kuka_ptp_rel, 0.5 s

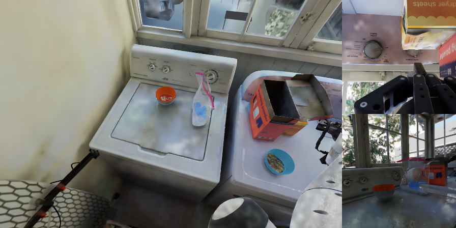R joints -59 33 19 -80 58 140 -89, 678 -515 210, 86 7 -51, -8 100 0, 0. Camera 161 -36 769, 55 19 -81, 29 -96 -3

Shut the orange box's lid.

PTP_REL {A1 0.56, A2 -5.73, A3 -0.23, A4 -2.26, A5 -1.19, A6 -1.12, A7 4.06}
